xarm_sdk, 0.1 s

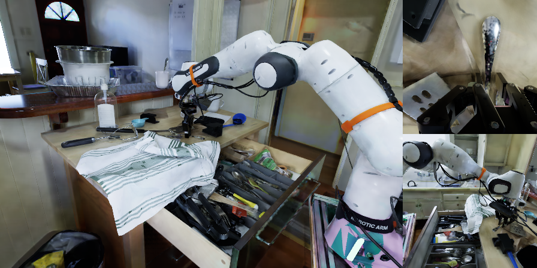R 683 -306 14, -2 1 -100, -18 98 1, 28. Camera 242 649 442, 34 -87 -37, -92 -38 6
arm.set_servo_cartesian([683.3, -306.3, 14.2, 179.3, -0.8, -169.5])
arm.set_gripper_position(266)

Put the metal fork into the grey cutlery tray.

arm.set_servo_cartesian([683.2, -306.2, 8.6, 179.9, 0.2, -169.7])
arm.set_gripper_position(246)
